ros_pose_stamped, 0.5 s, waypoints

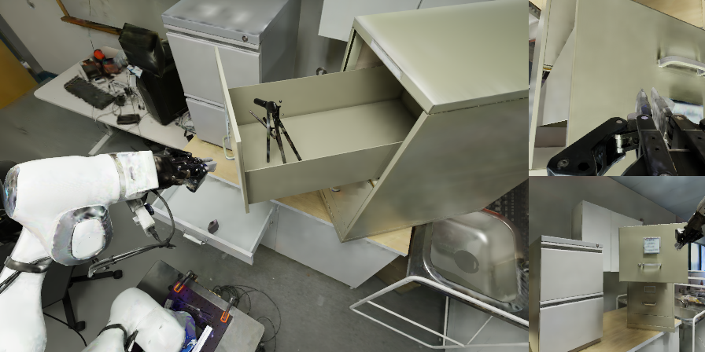R 366 -48 615, 79 -29 -53, 34 94 0, 3. Camera 102 -346 1116, 49 28 -82, 50 -87 0
pose: {position: {x: 0.3662, y: -0.0482, z: 0.6149}, orientation: {x: 0.149, y: 0.863, z: -0.085, w: 0.475}}
gripper: {position: 0.0034}

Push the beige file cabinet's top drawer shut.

pose: {position: {x: 0.3975, y: -0.0412, z: 0.6015}, orientation: {x: 0.204, y: 0.842, z: -0.117, w: 0.485}}
gripper: {position: 0.0000}
